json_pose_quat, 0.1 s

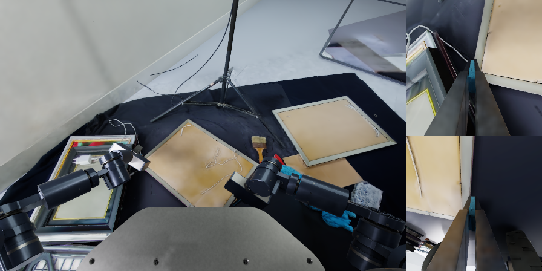R 408 -142 68, -8 24 -97, -54 -83 -16, 0. L 640 304 71, 53 -3 -85, -46 -85 -26, 0. Base. Camera 152 -1 903, 59 -1 -81, 0 -100 1
{"right": {"position": [0.408, -0.142, 0.068], "rotation": [0.106, -0.953, 0.275, 0.072], "gripper": 0.000}, "left": {"position": [0.640, 0.304, 0.071], "rotation": [0.062, -0.923, 0.267, -0.270], "gripper": 0.000}, "base": [0.000, 0.000, 0.000]}

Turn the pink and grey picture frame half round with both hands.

{"right": {"position": [0.406, -0.141, 0.064], "rotation": [0.108, -0.949, 0.284, 0.078]}, "left": {"position": [0.645, 0.306, 0.068], "rotation": [0.067, -0.918, 0.276, -0.277]}, "base": [0.000, 0.000, 0.001]}
